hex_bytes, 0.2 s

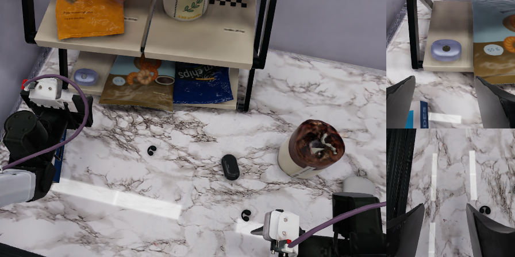R 117 627 24, -87 47 15, 21 7 98, 58. L -295 685 376, 12 17 98, 99 0 -12, 80. Camera 777, 0 92 39, 100 0 0

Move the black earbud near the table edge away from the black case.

6BD89483C7AA8AC8167007FB7FF7F87FD80B7F7388
